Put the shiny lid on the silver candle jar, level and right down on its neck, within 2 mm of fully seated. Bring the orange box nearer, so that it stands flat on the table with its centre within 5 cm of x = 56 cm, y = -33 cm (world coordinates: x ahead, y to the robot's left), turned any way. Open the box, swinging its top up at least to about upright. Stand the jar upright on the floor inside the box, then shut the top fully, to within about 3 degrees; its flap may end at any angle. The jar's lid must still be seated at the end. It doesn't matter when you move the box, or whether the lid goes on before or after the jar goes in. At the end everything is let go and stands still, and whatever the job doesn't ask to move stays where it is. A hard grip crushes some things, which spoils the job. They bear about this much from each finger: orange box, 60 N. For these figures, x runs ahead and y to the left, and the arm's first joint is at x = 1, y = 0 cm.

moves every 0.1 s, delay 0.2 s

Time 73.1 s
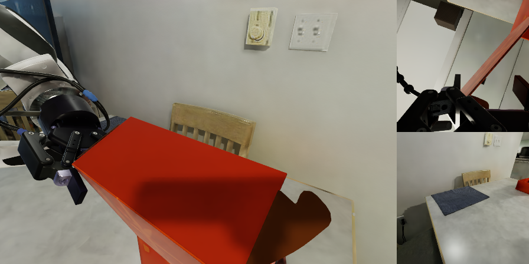C524 R475543301566536434556535575067e374437279

R530504540483481515489
R529508537482481514492
R529511536481481514500
R531515538480482515500
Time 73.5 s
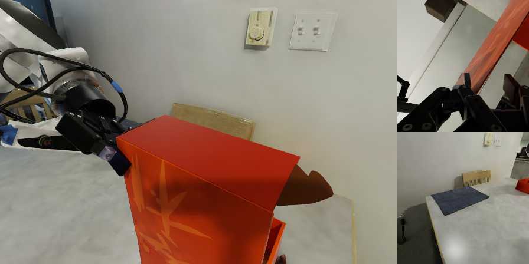C524 R480542311570536439539552576045e374439283

R533518539480483516500
R535523541479485516500
R535528541479486516500
R533536540479487516500
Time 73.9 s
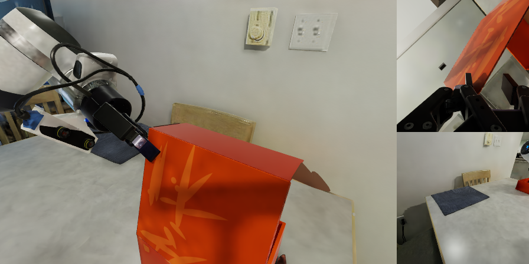C524 R487544320574536443519570569041e375444290

R532541539479488517500
R525535529484491512500
R524538527485492513500
R523541526484491514500
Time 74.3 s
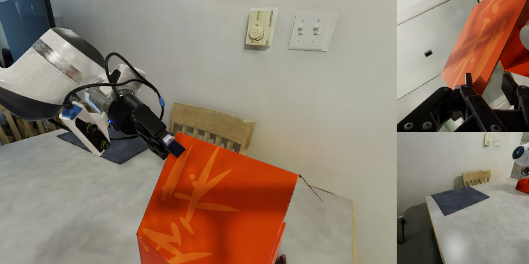C524 R494550330575535444501584554041e379452300

R521543525484491515505
R519543523484491514505
R512539522487492512511
R506535522489493511507
